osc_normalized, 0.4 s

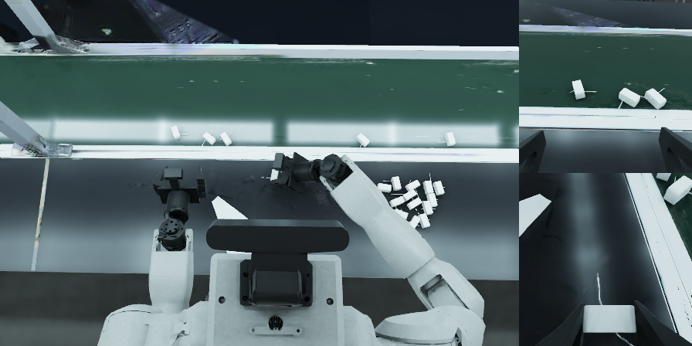R 463 -1 43, 12 76 -64, 99 -15 0, 38. L 443 254 129, 93 2 -36, 3 -100 2, 90. Camera 43 16 1327, 31 2 -95, 3 -100 -1

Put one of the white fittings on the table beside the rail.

[-0.004, -0.006, -0.111, -0.004, 0.010, 0.008, 1.00, 0.000, 0.000, 0.000, 0.000, 0.000, 0.000, -0.99]
